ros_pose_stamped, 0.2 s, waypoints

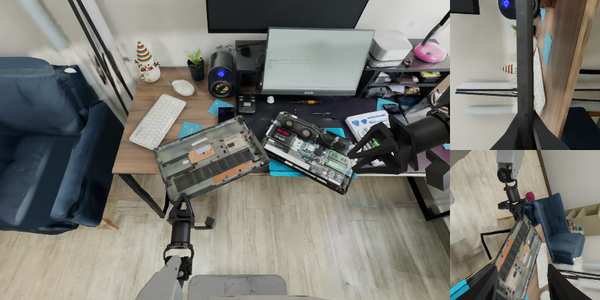R 370 -207 391, -21 85 -49, 31 53 79, 45. L 399 197 83, 100 2 -4, -4 -6 -100, 10. Camera 161 61 795, 51 0 -86, 0 -100 0
right_pose: {position: {x: 0.3703, y: -0.2075, z: 0.3915}, orientation: {x: -0.086, y: -0.859, z: -0.475, w: 0.169}}
right_gripper: {position: 0.0452}
left_pose: {position: {x: 0.3991, y: 0.1970, z: 0.0830}, orientation: {x: -0.527, y: 0.491, z: -0.500, w: 0.481}}
left_gripper: {position: 0.0097}

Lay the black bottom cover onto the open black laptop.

right_pose: {position: {x: 0.3701, y: -0.2074, z: 0.3913}, orientation: {x: -0.086, y: -0.859, z: -0.475, w: 0.169}}
right_gripper: {position: 0.0454}
left_pose: {position: {x: 0.4050, y: 0.1928, z: 0.1147}, orientation: {x: -0.498, y: 0.528, z: -0.541, w: 0.424}}
left_gripper: {position: 0.0000}
